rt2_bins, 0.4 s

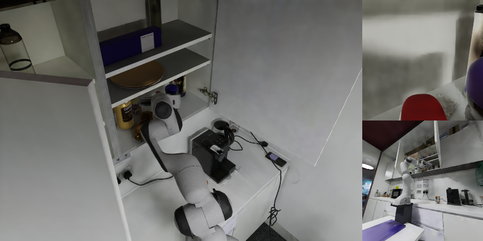R 567 -145 792, 78 -48 -41, -53 -85 -2, 31. Camera -359 496 1584, 58 -49 -64, -65 -76 0

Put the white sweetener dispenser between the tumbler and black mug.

0 84 125 130 128 129 154 172
